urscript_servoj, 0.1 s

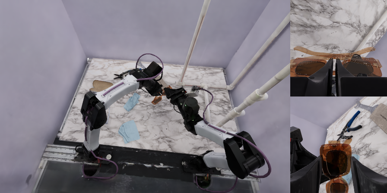R joints 31 75 29 43 10 56, 353 -93 213, 93 35 -5, 16 -54 -82, 46. L joints -41 111 105 -51 1 -81, 347 -46 194, 39 -35 -85, 53 -67 52, 5. Camera -158 10 923, 54 3 -84, 9 -100 2
servoj([0.5370, 1.3114, 0.5124, 0.7484, 0.1798, 0.9738]) # right
rq_move(125) # right
servoj([-0.7166, 1.9426, 1.8337, -0.8967, 0.0167, -1.4220]) # left
rq_move(240) # left

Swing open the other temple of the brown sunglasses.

servoj([0.5346, 1.3130, 0.5107, 0.7616, 0.1634, 0.9773]) # right
rq_move(255) # right
servoj([-0.6633, 1.9770, 1.8433, -0.8751, 0.0595, -1.3756]) # left
rq_move(164) # left
